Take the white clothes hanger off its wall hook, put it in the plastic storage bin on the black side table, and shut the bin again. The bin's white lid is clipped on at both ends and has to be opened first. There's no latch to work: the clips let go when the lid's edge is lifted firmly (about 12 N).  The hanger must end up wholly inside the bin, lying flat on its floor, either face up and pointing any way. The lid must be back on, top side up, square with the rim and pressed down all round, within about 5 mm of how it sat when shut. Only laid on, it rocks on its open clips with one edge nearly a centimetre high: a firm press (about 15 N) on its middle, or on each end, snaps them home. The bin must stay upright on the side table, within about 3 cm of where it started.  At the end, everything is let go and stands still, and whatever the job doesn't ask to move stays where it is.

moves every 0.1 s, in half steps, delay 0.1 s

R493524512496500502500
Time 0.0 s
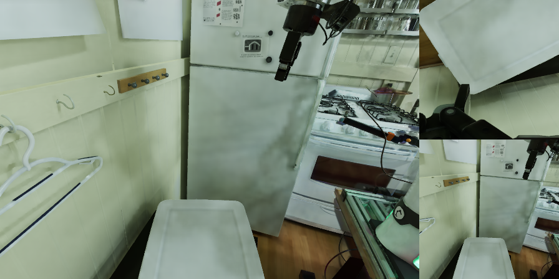C526 R547522383484599494459488410088e670462344

R483546523493502507500
R474570533489502510495
R468584539485502512495
R467586541484500514500
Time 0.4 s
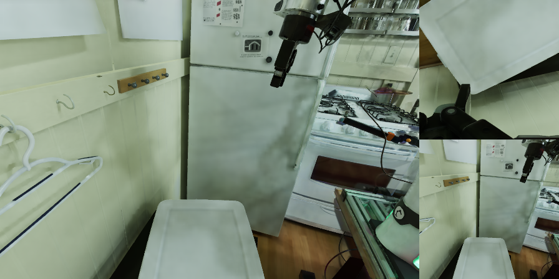C526 R546528386482598492458485411085e669462345

R465584540485500516500
R465582540485500516500
R464582539485500516500
R470560528489500514500
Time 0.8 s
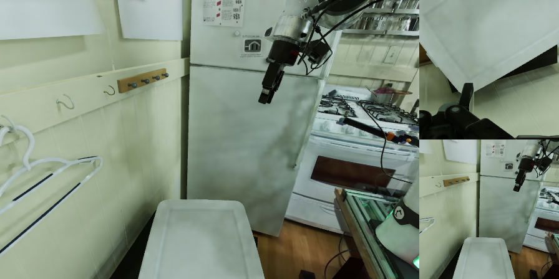C526 R542541393476596485457476413083e664461348

R470560528489500514494
R467564529489500514494
R464572534488500516500
R469560530490500512500
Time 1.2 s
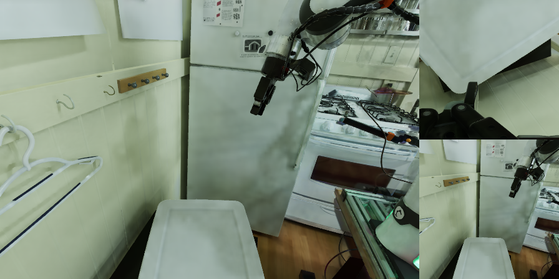C526 R538551397471593479458468415077e658460352

R469564535490500512500
R466566535490500515500
R461574539489500517500
R468560536493500512500
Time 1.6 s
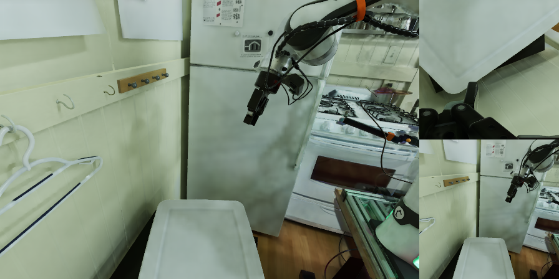C526 R535561402466590474459461418077e650460355

R468564539493502512495
R462566542493502512495
R456570548490502515495
R460558545494500513500
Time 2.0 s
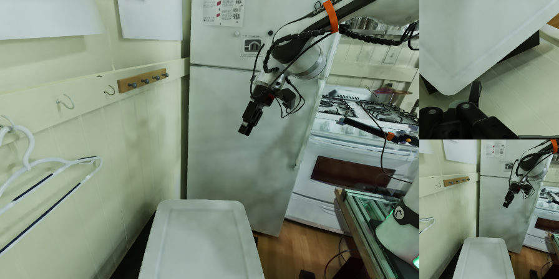C526 R533571405462587469460455421071e642461358

R459562550495500511500
R456566550494500513500
R454572551491502514500
R462558545493500512500
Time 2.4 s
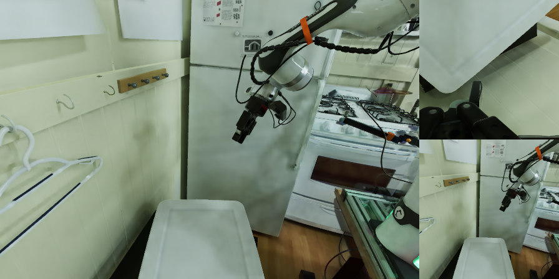C526 R529582410456583466461448424071e630464362

R465562549491500511494
R462564549489498514494
R458570552486500515495
R464556546490498512500
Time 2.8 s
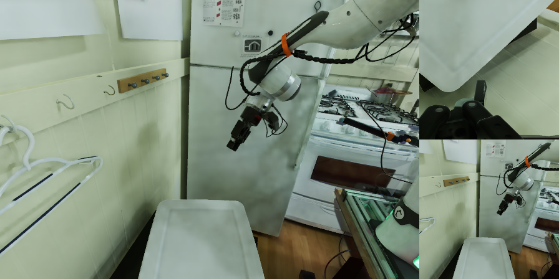C526 R525592415452579463462443427065e618469366

R461562546490498512500
R455564545489500514500
R451572547487500518500
R460560541489500514500
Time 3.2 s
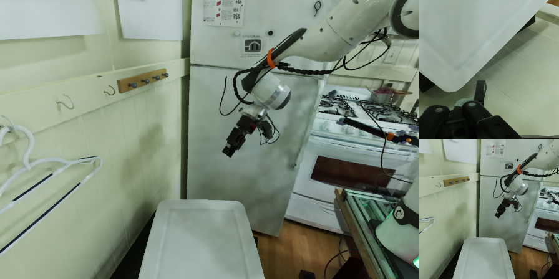C526 R522602421448575459464438431065e609477372

R461564544489500514494
R457566546488500516494
R452570550488500519500
R459556543490500515500
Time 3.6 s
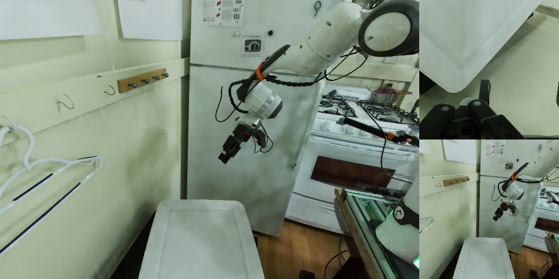C526 R519612425445570455466432435058e601486379

R460562545489500517500
R457564546489500517500
R452572550486500519500
R459558543489500517500
